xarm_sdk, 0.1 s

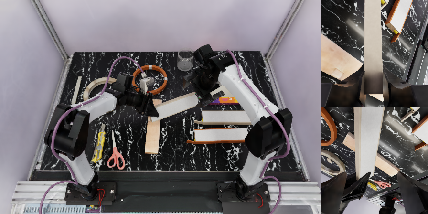R 336 -106 206, 27 10 -96, -81 -51 -29, 86. L 312 47 109, 9 -86 -51, -68 -43 60, 22. Camera -174 7 949, 52 2 -85, 1 -100 -2
right.set_servo_cartesian([336.4, -105.9, 205.9, -163.4, -3.1, -58.9])
right.set_gripper_position(845)
left.set_servo_cartesian([312.1, 46.7, 109.2, 130.6, -38.4, -21.7])
left.set_gripper_position(216)

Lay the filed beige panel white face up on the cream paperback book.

right.set_servo_cartesian([336.4, -105.6, 206.5, -163.4, -3.1, -58.7])
right.set_gripper_position(848)
left.set_servo_cartesian([311.1, 20.4, 136.4, 115.6, -31.4, -9.1])
left.set_gripper_position(0)
